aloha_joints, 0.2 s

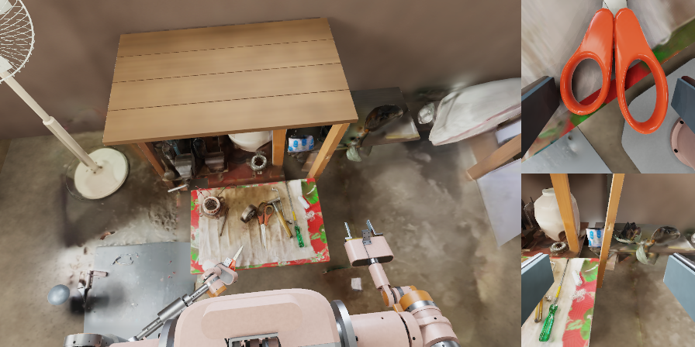R joints 61 -73 -81 -121 19 22 -1, 373 -408 358, 94 1 -34, 2 -100 3, 78. L joints -84 -89 144 -82 11 61 -21, 340 123 15, 25 -17 -95, -59 -81 -1, 78. Camera 1 -23 1516, 48 -3 -88, -10 -99 -2
[-1.472, -1.547, 2.521, -1.433, 0.187, 1.068, -0.373, 1.00, 1.062, -1.269, -1.409, -2.109, 0.334, 0.392, -0.019, 1.00]

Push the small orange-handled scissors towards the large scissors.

[-1.473, -1.547, 2.521, -1.432, 0.186, 1.067, -0.373, 0.93, 1.065, -1.265, -1.407, -2.105, 0.338, 0.393, -0.018, 0.99]
